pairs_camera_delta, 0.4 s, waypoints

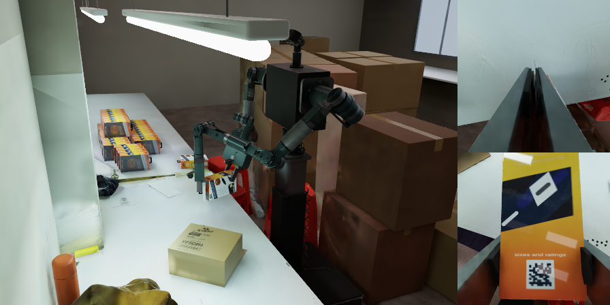R 1 117 1923, -36 93 5, -63 -28 73, 46. L -134 165 1844, -1 93 36, -9 -36 93, 4. Camera 921, 0 -94 -34

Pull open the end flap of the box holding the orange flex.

R: position x=+0 y=-1 z=-1 rotation rx=-0.3 ry=+0.0 rz=-0.1 grip=-26 | L: position x=-13 y=-5 z=+11 rotation rx=-0.5 ry=+33.2 rz=+12.7 grip=-3
